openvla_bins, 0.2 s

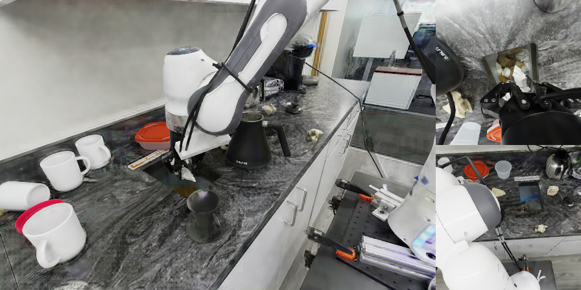R -98 85 629, -8 81 59, -81 28 -51, 35. Camera 401, -4 -87 -50

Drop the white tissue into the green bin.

128 128 128 128 128 128 0
